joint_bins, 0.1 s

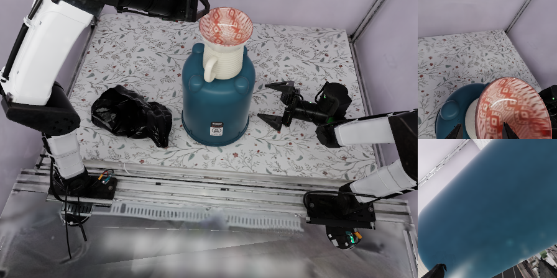R joints 22 92 24 58 -53 119, 273 -143 152, 26 96 -10, -58 7 -81, 94. L joints -49 111 150 -76 -4 -29, 307 60 424, 59 -55 -59, -44 -83 34, 38. Camera -155 4 768, 42 2 -91, 8 -100 2

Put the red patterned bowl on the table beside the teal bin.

128 128 128 128 128 128 254 128 129 129 128 128 128 102
